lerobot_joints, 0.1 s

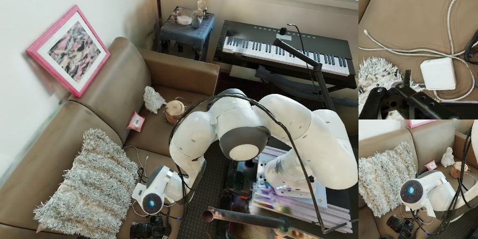R joints 8 58 17 -102 -67 148 36, 557 223 157, 19 -24 -95, -62 72 -30, 88. Camera 376 363 1199, 15 -50 -85, -96 -29 0
{"j1.pos": 7.5, "j2.pos": 57.7, "j3.pos": 16.7, "j4.pos": -102.3, "j5.pos": -67.2, "j6.pos": 147.6, "j7.pos": 36.2, "grip.pos": 99}

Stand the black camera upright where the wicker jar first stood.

{"j1.pos": 9.8, "j2.pos": 62.6, "j3.pos": 22.6, "j4.pos": -95.0, "j5.pos": -55.5, "j6.pos": 142.0, "j7.pos": 38.5, "grip.pos": 100}
